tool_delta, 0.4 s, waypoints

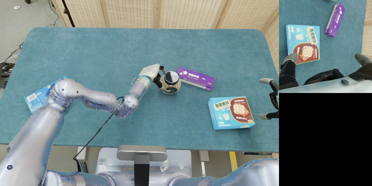R 409 597 283, -33 78 53, -4 -57 82, 104, tips 1 72 132, -8 165 132, -17 81 89, -32 82 77, -48 76 69. L 105 768 454, 81 58 -11, 9 6 99, 71, tips 14 81 129, 28 145 142, 39 79 103, 47 79 80, 66 76 77. Camera 849, -1 89 46, 100 1 0

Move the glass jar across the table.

L514497509501500500453t500500500i500500500
